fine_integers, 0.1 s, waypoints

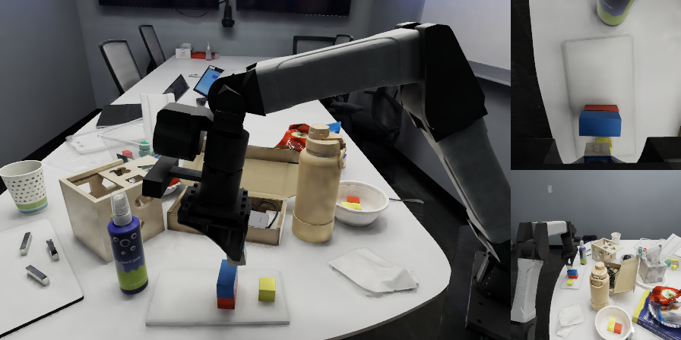R 360 235 119, 12 10 -99, 55 -84 -2, 25. Camera 111 554 458, 51 -74 -44, -82 -58 3
35983,23487,11857,-29405,-8700,-2195,2530

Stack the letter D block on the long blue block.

37585,24701,10977,-29419,-8364,-3188,1859
